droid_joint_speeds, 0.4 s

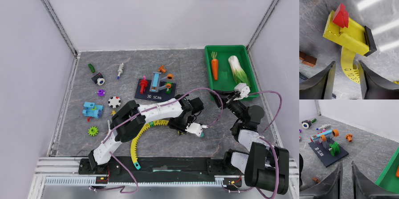R joints -14 65 11 69 -53 11, 296 -233 202, 75 64 14, 65 -76 0, 13. L joints -62 128 102 -61 2 55, 207 -59 27, -3 -5 -100, -88 47 0, 39. Camera -149 24 948, 48 4 -88, 1 -100 -4

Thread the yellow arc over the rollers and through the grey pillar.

[0.00, 0.00, 0.00, 0.00, 0.00, 0.00, 0.84, 0.00, 0.00, 0.00, 0.00, 0.00, 0.00, 0.56]
